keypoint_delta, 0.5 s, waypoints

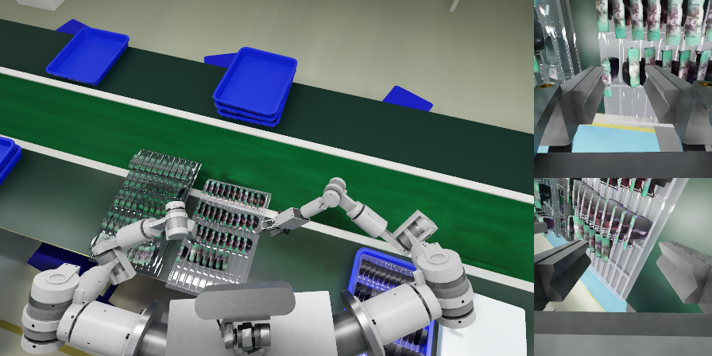R -11 1229 432, -64 76 -8, 76 64 10, 63. L -325 1245 409, -12 99 3, 96 12 -24, 39. Camera 1399, 0 87 49, 100 0 0

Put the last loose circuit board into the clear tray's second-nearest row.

done
